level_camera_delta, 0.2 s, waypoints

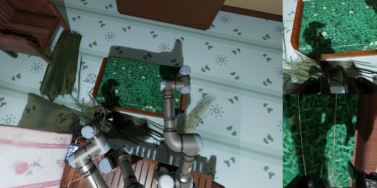R 315 1253 490, 0 100 -1, 99 0 -12, 60. L -248 1071 199, 11 88 46, 97 1 -24, 28. Camera 1696, 0 95 31, 100 0 0

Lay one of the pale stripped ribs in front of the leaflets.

R500517500500500500461 L500500500500500500501
